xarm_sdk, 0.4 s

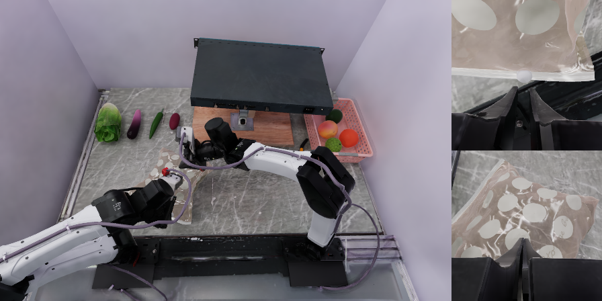R 249 133 146, -5 93 -37, 100 3 -5, 0. L 92 174 84, 34 -28 -90, -42 -90 13, 14. Camera -122 8 855, 52 -3 -86, -2 -100 2
right.set_servo_cartesian([249.0, 133.1, 146.1, -172.3, -68.0, 84.5])
right.set_gripper_position(0)
left.set_servo_cartesian([91.7, 173.9, 83.9, 172.0, -24.9, -21.7])
left.set_gripper_position(130)

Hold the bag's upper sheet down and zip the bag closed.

right.set_servo_cartesian([248.9, 131.3, 140.4, -170.2, -66.4, 82.5])
left.set_servo_cartesian([112.3, 216.1, 79.1, 172.1, -25.3, -20.8])
left.set_gripper_position(0)
